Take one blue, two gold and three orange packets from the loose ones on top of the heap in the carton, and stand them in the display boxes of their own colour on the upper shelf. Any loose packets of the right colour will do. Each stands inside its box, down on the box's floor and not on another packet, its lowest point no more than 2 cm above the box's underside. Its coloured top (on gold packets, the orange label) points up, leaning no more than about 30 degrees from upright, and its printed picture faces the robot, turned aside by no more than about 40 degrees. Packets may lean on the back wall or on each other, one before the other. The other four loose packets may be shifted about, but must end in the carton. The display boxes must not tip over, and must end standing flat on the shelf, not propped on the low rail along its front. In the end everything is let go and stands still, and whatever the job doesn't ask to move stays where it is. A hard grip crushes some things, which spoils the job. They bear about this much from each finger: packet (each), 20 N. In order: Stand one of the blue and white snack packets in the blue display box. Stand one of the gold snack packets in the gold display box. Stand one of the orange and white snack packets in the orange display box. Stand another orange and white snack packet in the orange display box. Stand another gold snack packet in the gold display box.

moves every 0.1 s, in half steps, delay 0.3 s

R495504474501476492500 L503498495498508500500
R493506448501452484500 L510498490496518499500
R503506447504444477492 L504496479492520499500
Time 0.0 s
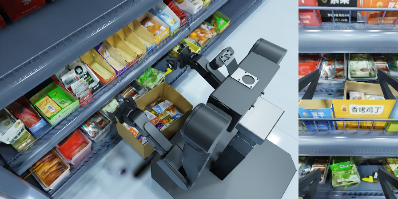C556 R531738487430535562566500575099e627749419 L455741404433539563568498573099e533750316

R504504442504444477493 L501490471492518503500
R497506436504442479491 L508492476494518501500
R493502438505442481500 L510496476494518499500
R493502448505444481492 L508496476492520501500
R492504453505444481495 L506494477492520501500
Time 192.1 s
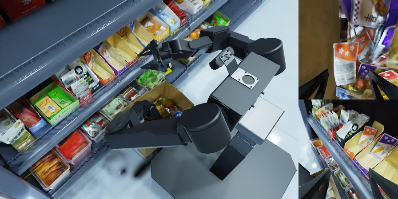C556 R491697436408536486479481596066e594694488 L511794400532593481436536568069e466705355

R602580525516458485506
R591592533515460483509
R582596550516464485506
R578594551516462485509
R578594551518462485506
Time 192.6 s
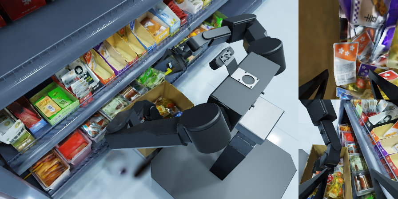C556 R518710435424546455439473575074e622682493 L511794400532593481436536568069e466705355

R545558539510482490500
R515524526503502493500
R506504509
R507502505
R507502505
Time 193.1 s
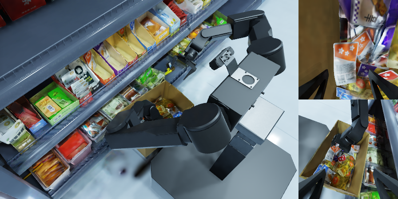C556 R533728442444558441418471550083e629678493 L511794400532593481436536568069e466705355

R507502505
R507502505
R505502503
hold
hold
hold
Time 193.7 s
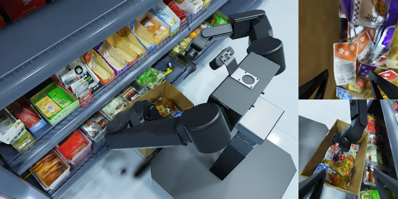C556 R534728443444558441418472551083e630677493 L511794400532593481436536568069e466705355

L501508496498500498500
L503514491495502495500
L504520489495500495495
L504520489495500497495
L504516489495500497495
L507518484493500497500e505500515
L509524482493500495500e507502517
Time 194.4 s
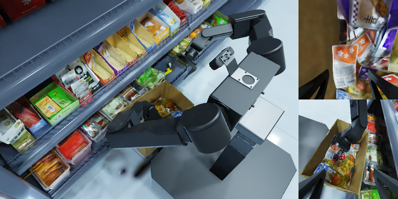C556 R534728443444558441418472551083e630677493 L511796400533592479437538568065e467706356

L510526478493504497500
L510524478493502497500
L512518478493500497500
L510518478494500499500
L512518478494500499500
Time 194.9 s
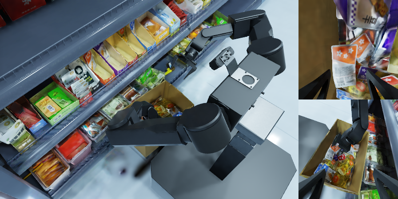C556 R534728443444558441418472551083e630677493 L511797400535591478439540568061e467705358

L510518478494500499500
L512518478
L512518478
L512518478494500499500
L503504481492500501500
L495490485492500503500
L472492489487502517500
L453496498485502527500
L462496505491502520500
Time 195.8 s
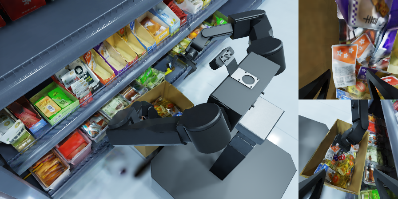C556 R534728443444558441418472551083e630677493 L511797400535591477438541567061e468705359

L469496518495500517500
L462498513492498522500
L458500514492498522500
L472496511496500511500
L475496510495500509500e500482524
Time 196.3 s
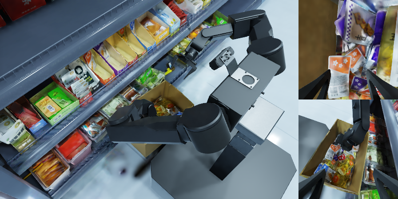C556 R534728443444558441418472551083e630677493 L504798398519592466432537563061e468703362

L473498507496498511500e501480526
L470496512497500515500
L475496510496500511500
L481498507495500509500
L479498508498498511500
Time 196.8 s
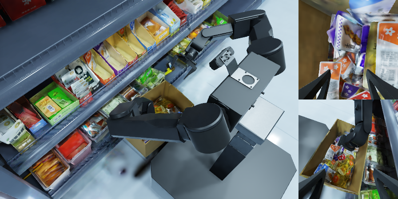C556 R534728443444558441418472551083e630677493 L498798400509592462428533561061e469701367

L477496508498498511500
L481494507499500506500e501486516
L487496508e500486514
L489494508
L491496506
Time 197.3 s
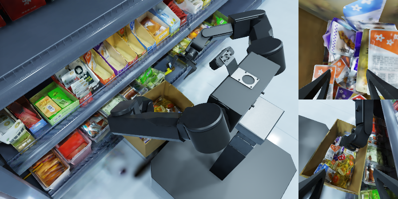C556 R534728443444558441418472551083e630677493 L495799400503591458425530559061e470701369

L493496505
L495494505
L495496505
L496496503
hold
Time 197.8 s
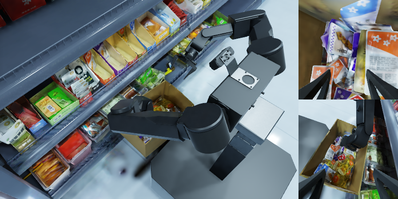C556 R534728443444558441418472551083e630677493 L494798400502591458425529560061e470700371

hold
L497502505
L494504509
L492506512
L494508509
L495510505
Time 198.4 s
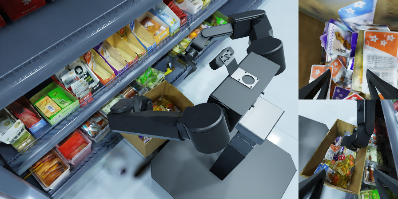C556 R534728443444558441418472551083e630677493 L493798401502591459425529560061e470699371

L496512501
L500514498
L501514496
L504514497
L505516495
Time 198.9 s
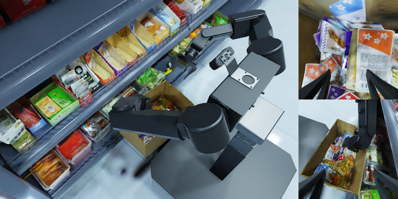C556 R534728443444558441418472551083e630677493 L491799404502591459425528559061e471699374

L507520493
L506518489
L506514489
L506510491
L506508491
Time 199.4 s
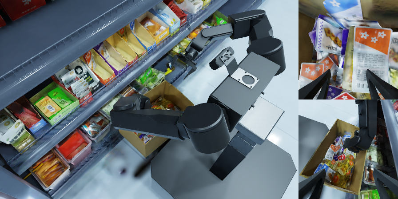C556 R534728443444558441418472551083e630677493 L491801405502592460424528559061e472700375

L506508491
L506508491
L500500500500500500500
hold
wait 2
L504500497
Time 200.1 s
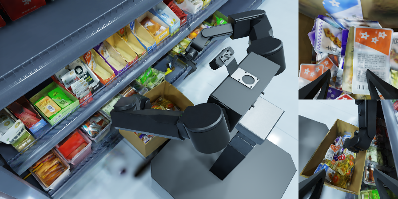C556 R534728443444558441418472551083e630677493 L491801405502591460425528559061e472700375

L507498493
L512496490
L519496491
L520496486
L520496484
L521496482
L523496482
L523496482
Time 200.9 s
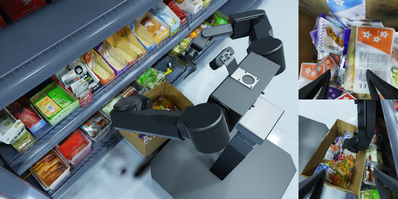C556 R534728443444558441418472551083e630677493 L492801404501591460424527559061e472700374

L523496482
L523498482
L523498482
L523498480
L525498479
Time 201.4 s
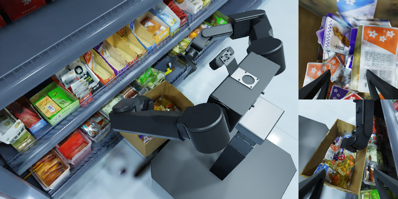C556 R534728443444558441418472551083e630677493 L494800402501592460424526559061e471700372

L521498482
L518500487
L514502487
L514502489
L500500500500500500500
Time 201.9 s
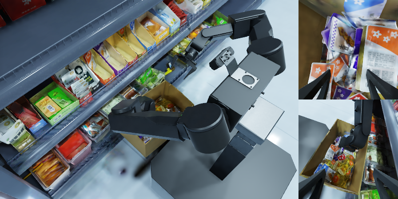C556 R534728443444558441418472551083e630677493 L496800401501592460424526559061e470700371

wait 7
L504500497
L509500494
L513500492
L516498489
L520498488
L522498488
L524498488
L526496487
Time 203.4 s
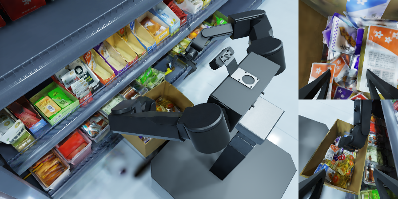C556 R534728443444558441418472551083e630677493 L497800400499592460423525558061e470701371

L528496487
L530498487
L525498490
L521500490
L517500493
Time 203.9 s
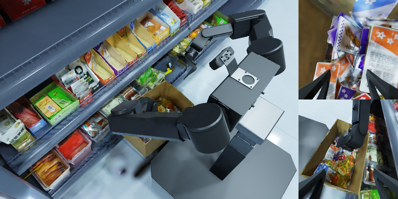C556 R534728443444558441418472551083e630677493 L499799399499592460422525558061e470701370

L515500493
L500500500500500500500
hold
hold
hold
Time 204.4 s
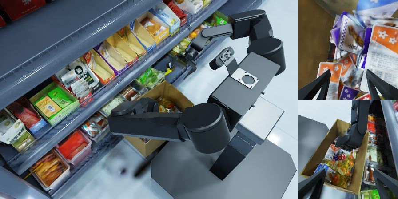C556 R534728443444558441418472551083e630677493 L500799398499592460423525558061e470701369

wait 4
L497488505
L494478509502502500500
L480484524510506498506
L468494536516510497506
L457500542516510499507
L452502541515506503500
L452502537513502506500
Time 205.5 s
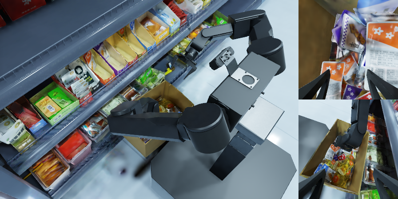C556 R534728443444558441418472551083e630677493 L501798399501593462427526563064e469701369

L466496526507500505500
L468496528507500505500
L471496530507502503500
L467496532507502505500
L467496532509502506500
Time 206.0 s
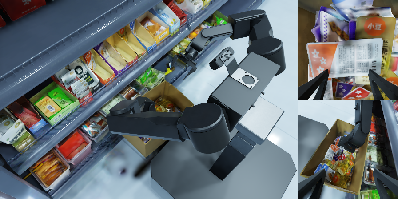C556 R534728443444558441418472551083e630677493 L497800403502596470431523569069e469699370

L467496530509502505500
L468496528507500505500e502478522
L468494526505498507500e502478522
L472492523503500508500
L480492516
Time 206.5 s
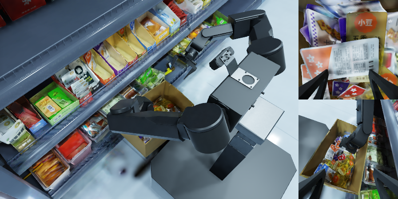C556 R534728443444558441418472551083e630677493 L495801406503597475434521572069e469699371

L482492513
L484492513
L484492513
L486492513
L492496510
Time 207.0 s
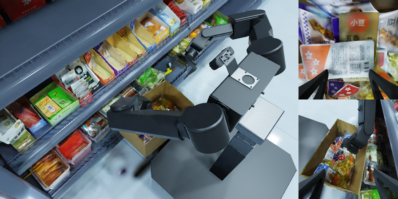C556 R534728443444558441418472551083e630677493 L493801408502597477434518573069e469697372

L497498505
hold
hold
hold
L503490493498476500505
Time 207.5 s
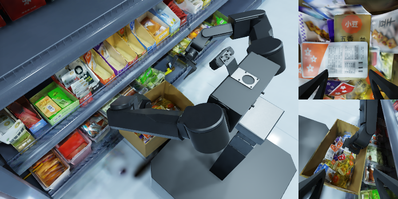C556 R534728443444558441418472551083e630677493 L491800410500598478433517573069e469696373

L504482489494454501505
L511480480494450499505
L512482474494448499500
L523488470495450497500
L525490471495450495500
L524496473495450495500
L520502474495450497500
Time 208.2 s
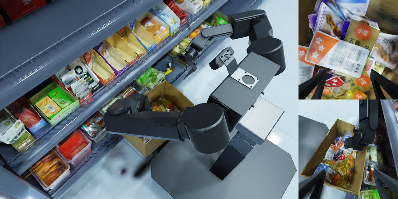C556 R534728443444558441418472551083e630677493 L489796409505597475409515539075e466696367

L520506474493448495500
L520506474493448495500
L516508477495448497500
L516506477495448497500
L516508475493448497500
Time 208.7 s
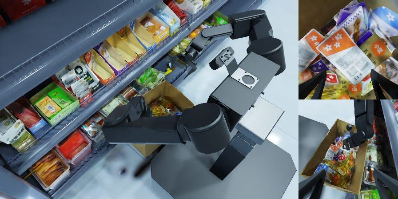C556 R534728443444558441418472551083e630677493 L491795405518595476402515486075e465701357

L516506477495450497500
L517506479496450499500
L514506477496448499500
L515504483497470496500
L514500487499492496500
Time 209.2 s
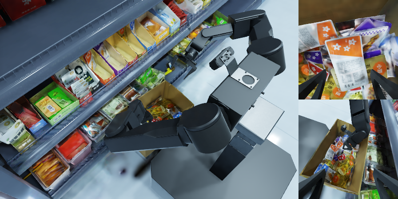C556 R534728443444558441418472551083e630677493 L492797402526595482417513446075e465706351

L507498493
L507498495
L505498493
L507498495
L505500491
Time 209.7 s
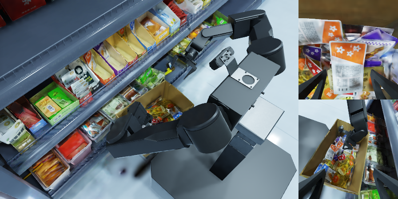C556 R534728443444558441418472551083e630677493 L493797400529594485428511431075e467709347

L503502491
L501502496
hold
hold
hold
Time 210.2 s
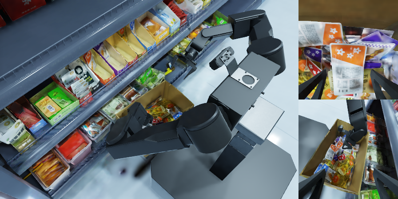C556 R534728443444558441418472551083e630677493 L494797400530594485428512431075e467709346

L506504497
L507508495
L507508493
L505510495
L503510495
L503512495
L504512497
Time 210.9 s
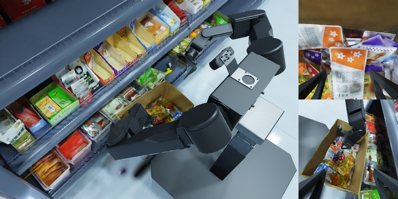C556 R534728443444558441418472551083e630677493 L495798399531594485428512431075e467710345

L502512498
L500512500
L500514500
L496516499
L496518499
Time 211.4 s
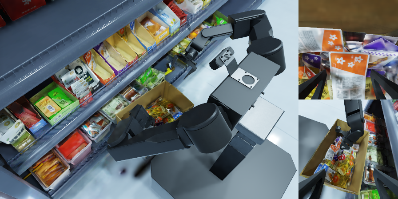C556 R534728443444558441418472551083e630677493 L497800398531594485428513432075e468711345

L498516500
L498512502
L499508506
L499506506
L499506506
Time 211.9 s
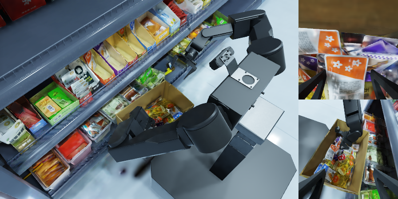C556 R534728443444558441418472551083e630677493 L497802396531594485429513431075e468712344

L499506506
L500500500
hold
L500498500
hold
L500498500500500500495
L502498502500500500495
L500498502500500500495
L502498502500500500495
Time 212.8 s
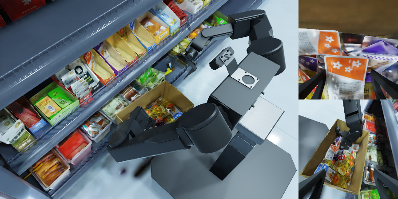C556 R534728443444558441418472551083e630677493 L497802396531594485429513431074e468713344

L502498502502502500495
L503498504502502500495
L502498502500500500495
L500498502500500500495
L500498502500502500495
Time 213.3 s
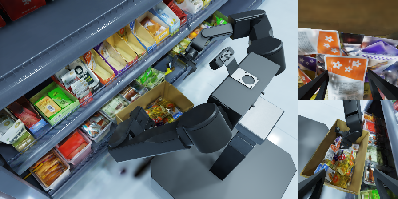C556 R534728443444558441418472551083e630677493 L497802396531594485429512431065e468713344

L500498502500500500495
L498498502500500500495
hold
hold
L500500502500500500507
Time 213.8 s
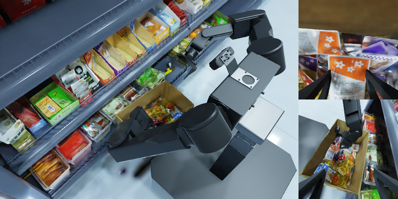C556 R534728443444558441418472551083e630677493 L497802396531594485429512431057e468712344

L496486503
L491472506
L492442512
L488420514
L494402513
L504394513
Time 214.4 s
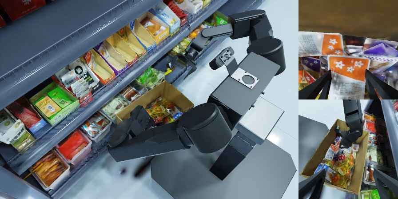C556 R534728443444558441418472551083e630677493 L498799397532594484429512431056e468711344

R472496468500508520500 L511388518
R444490439497516539500 L512388520506502497500
R449492393490512544500 L508394521508492488500
R447490373488508547500 L506398521508484478500
R443482382488510547500 L498412525511474468500e486480458
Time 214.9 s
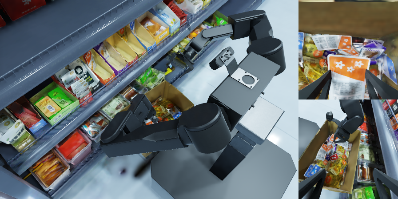C556 R528727445432553449427462557083e629680492 L500776400531594484429512431056e462702344

R442482390488512547500 L493422530513466461500e493494448
R468490424489504528500 L481438532513462459500
R496500456489496506500 L484454525512460455500
R504500497 L485472519508458454500
L481470522506458454500
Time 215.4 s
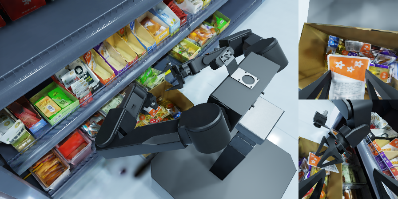C556 R513725424411520458455440567083e621702486 L504753407557582499448535422056e459698339

L478466524508458454500
L480466526508458454500
L486468525508460452500
L489466528508460452500e546560472
L493464532510462452500e555564478
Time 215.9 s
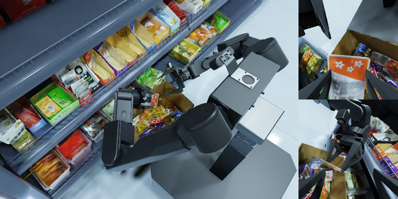C556 R513725421412518457455442568083e619706484 L504741413581551528493556418056e465709327

L488468526508462454500
L491484516505476469500
L493504507502490487500
L490508502
L490510500
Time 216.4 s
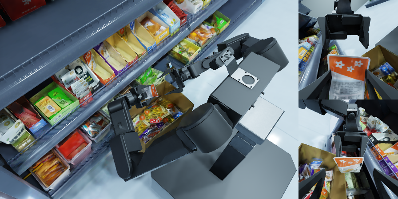C556 R513725421412517457455442568083e619706484 L503730419582514556540557428056e476723321

L492508499
L490508502
L492506501
L496504501
hold
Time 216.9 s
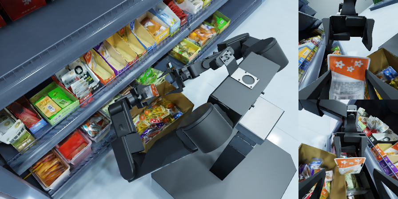C556 R513725421412517457455442568083e620706484 L503730420581511557543556429056e479725321

hold
R486500490500502502500
R475502484499502504500
R474502480
R473506483499500504500
R474512490
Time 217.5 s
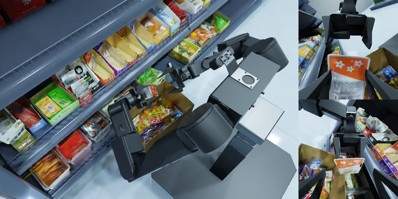C556 R512724420411516457457442569083e618707484 L502731420581511558543555429056e479725321

R474516490
R481514493
R481514495
R479514498
R476514492
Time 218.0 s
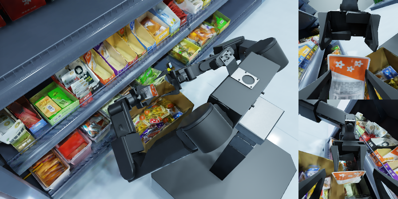C556 R508723417411512456458442569083e614710482 L502731420581511558543555429056e479725321

R478514492
R481514495
R485512497
R490512500
R490510500
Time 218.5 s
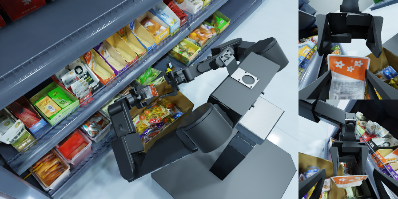C556 R506724415411512456458442570083e611711481 L502731420581511558543555429056e479725321

R490510500
R490510500
R494506499
R496504499
hold
hold
